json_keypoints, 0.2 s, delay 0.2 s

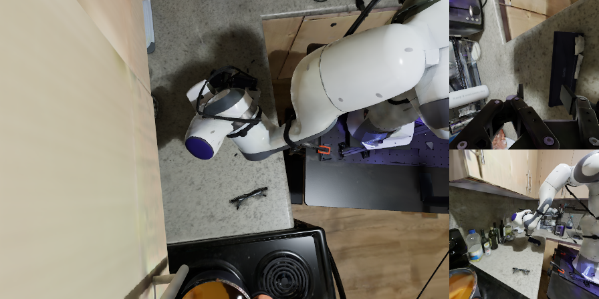R 477 -75 157, -18 -73 -66, 10 65 -75, 53. Camera 474 272 1036, 1 -15 -99, -100 -5 0
{"arm": {"points": [498.5, 13.2, 236.0, 473.3, -98.3, 184.3, 480.3, -50.8, 129.7]}}

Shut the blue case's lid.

{"done": true}
